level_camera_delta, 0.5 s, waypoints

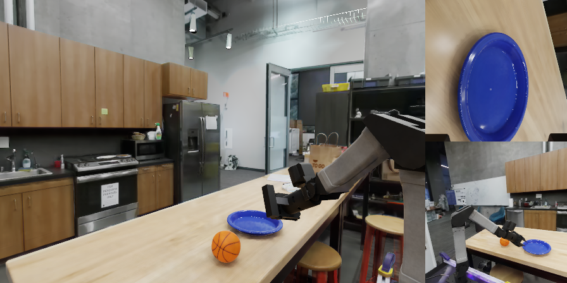R 242 303 764, -42 55 72, -6 -81 59, 26. Camera 406, 0 7 100, 100 -2 0

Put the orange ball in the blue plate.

R410469422444551524548
